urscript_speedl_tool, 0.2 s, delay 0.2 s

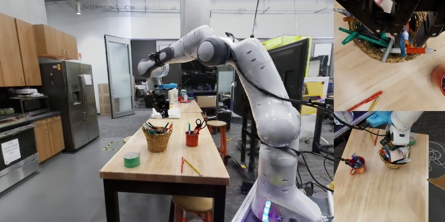R -11 212 989, 30 93 -22, 59 0 81, 30. Camera 419, 0 18 98, 100 1 0

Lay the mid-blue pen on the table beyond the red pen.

speedl(in_tool([0.002, 0.003, 0.042, 0.00, 0.00, 0.00]), a=5)
rq_move(169)
